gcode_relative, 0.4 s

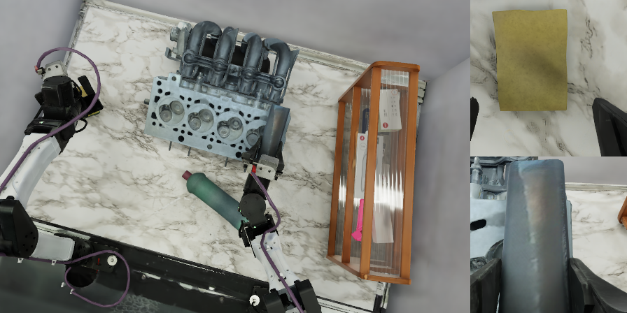R 425 -140 179, 100 -4 2, -5 -100 9, 50. L 418 425 87, 54 42 -73, 60 -80 -1, 87. Camera 249 -94 1072, 13 4 -99, 25 -97 0

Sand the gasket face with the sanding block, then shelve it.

T1 G91 G1 X15.4 Y-14.5 Z-31.8 A0.2 B-0.2 C0.0 S29.6
